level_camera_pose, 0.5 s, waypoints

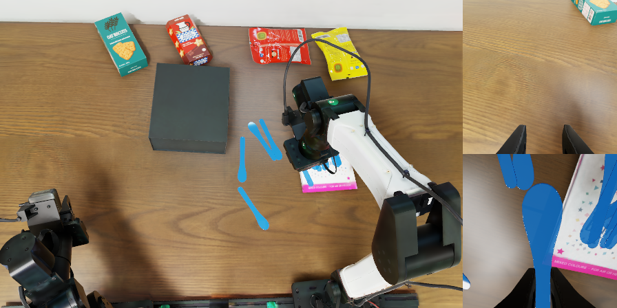R 219 830 289, 1 100 0, 93 -1 36, 11. L -287 783 173, -20 46 86, 97 -1 23, 25. Camera 924, 6 94 34, 100 -7 0
R555708322501600500593499536011 L428696293480546586597499523025

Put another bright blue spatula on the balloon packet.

R569711332501600498595500530000
